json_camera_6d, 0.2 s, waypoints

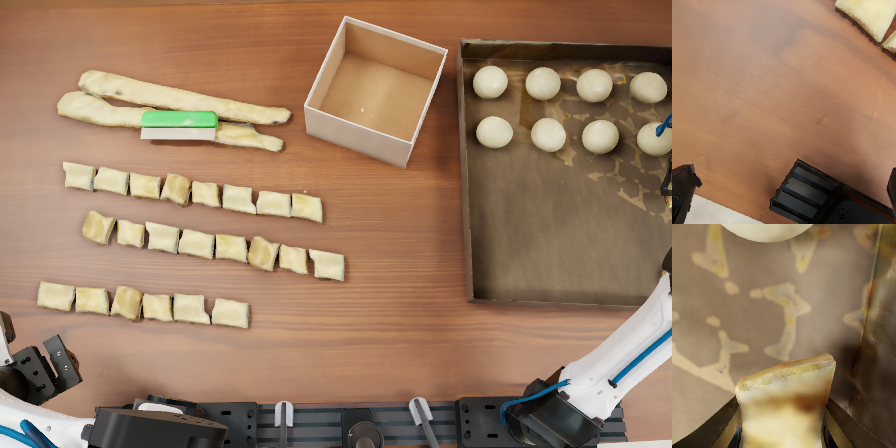R 556 -58 920, 1 28 96, 100 2 -2, 37. L -401 211 766, -8 13 99, 86 -50 13, 94. Camera 919, -1 -29 -96
{"right": {"position": [0.556, -0.058, 0.920], "rotation": [0.024, -0.959, 0.284, 1.000, 0.020, -0.018], "gripper": 0.037}, "left": {"position": [-0.401, 0.211, 0.766], "rotation": [-0.507, -0.859, 0.071, 0.858, -0.495, 0.133], "gripper": 0.094}}

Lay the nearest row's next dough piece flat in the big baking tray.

{"right": {"position": [0.553, -0.038, 0.950], "rotation": [0.016, -0.942, 0.334, 1.000, 0.022, 0.016], "gripper": 0.036}, "left": {"position": [-0.401, 0.210, 0.766], "rotation": [-0.507, -0.859, 0.071, 0.859, -0.495, 0.133], "gripper": 0.094}}
